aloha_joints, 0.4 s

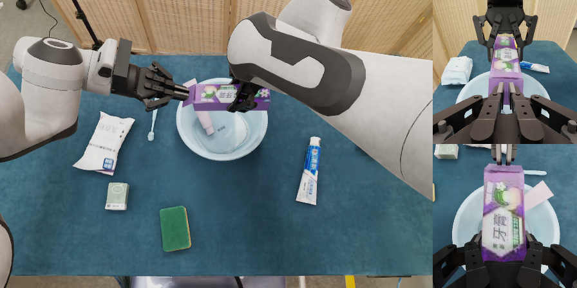R joints -20 18 32 -115 21 133 -139, 585 -63 202, -2 42 -91, 100 2 -1, 50. L joints -6 23 10 -114 -74 102 89, 583 63 219, 0 -92 -40, -100 -1 2, 8. Camera 215 -31 826, 37 1 -93, 2 -100 0
[-0.111, 0.402, 0.173, -1.989, -1.300, 1.788, 1.559, 0.09, -0.346, 0.312, 0.566, -2.013, 0.366, 2.313, -2.433, 0.58]

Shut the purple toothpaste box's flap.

[-0.139, 0.407, 0.142, -2.005, -1.338, 1.868, 1.570, 0.10, -0.343, 0.306, 0.563, -2.012, 0.367, 2.309, -2.433, 0.24]
